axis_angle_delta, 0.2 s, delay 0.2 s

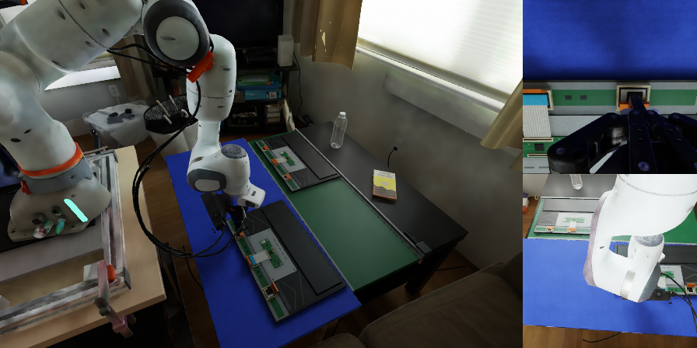R 405 -53 63, -3 -1 -100, -2 100 -1, 0. Camera 236 -642 856, 30 69 -66, 92 -40 0

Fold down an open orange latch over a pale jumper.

position: 0.0 0.1 -0.8; rotation: 0.18 -0.87 0.46 2.0; gripper: 0.0
